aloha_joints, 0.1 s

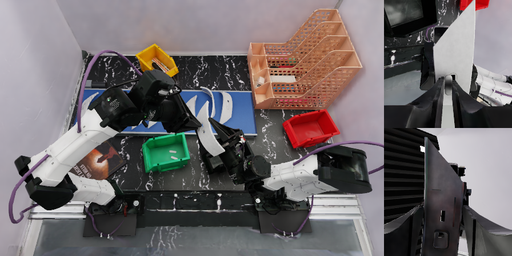R joints 79 73 15 85 46 112, 153 -18 315, 82 48 31, -13 69 -72, 48. L joints -53 73 90 -62 6 -77, 150 14 337, 34 -64 -69, 21 -66 72, 8. Camera -203 36 946, 49 -2 -87, -2 -100 1
[-0.930, 1.276, 1.578, -1.075, 0.109, -1.341, 0.09, 1.383, 1.278, 0.263, 1.478, 0.803, 1.954, 0.54]

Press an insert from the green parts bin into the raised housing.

[-0.929, 1.278, 1.574, -1.052, 0.097, -1.367, 0.00, 1.383, 1.278, 0.263, 1.478, 0.803, 1.954, 0.07]
